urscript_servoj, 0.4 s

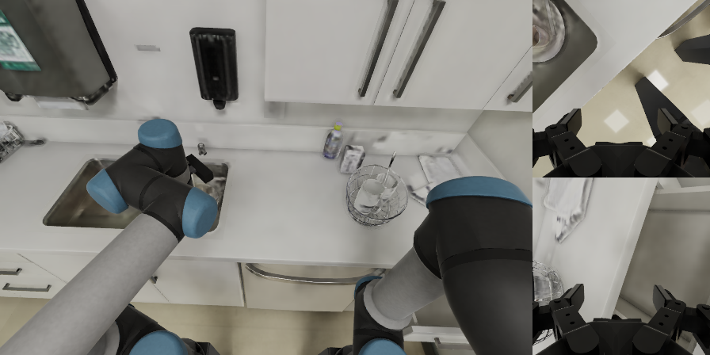R joints -284 -91 140 -134 -45 -31, 216 -654 124, 70 -12 -70, -70 -29 -65, 77. L joints -205 -116 117 -90 -89 18, 331 249 303, 0 2 -100, -68 -73 -1, 85. Camera -52 27 897, 67 0 -74, 3 -100 3
servoj([-4.9595, -1.5857, 2.4355, -2.3376, -0.7846, -0.5353]) # right
rq_move(25) # right
servoj([-3.5800, -2.0301, 2.0432, -1.5719, -1.5536, 0.3096]) # left
rq_move(0) # left

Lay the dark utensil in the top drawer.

servoj([-4.6508, -1.7287, 2.4419, -2.6132, -0.8319, -0.2781]) # right
